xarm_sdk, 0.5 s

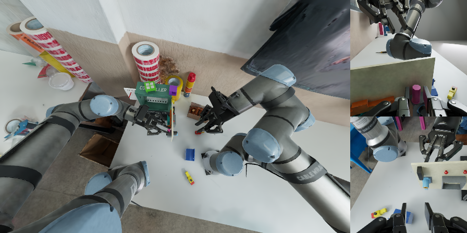R 181 -157 313, -19 59 -78, 97 -1 -24, 33. L 212 -14 221, -47 -84 -26, -88 48 2, 25. Camera 69 6 762, 37 -13 -92, -15 -99 7
right.set_servo_cartesian([180.5, -156.6, 312.5, -163.2, -35.2, 79.6])
right.set_gripper_position(318)
left.set_servo_cartesian([212.1, -14.4, 220.7, 175.9, -74.8, -114.9])
left.set_gripper_position(247)

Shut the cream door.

right.set_servo_cartesian([180.5, -156.5, 312.6, -163.2, -35.2, 79.7])
right.set_gripper_position(322)
left.set_servo_cartesian([221.5, 0.7, 224.7, 175.5, -74.8, -114.4])
left.set_gripper_position(253)
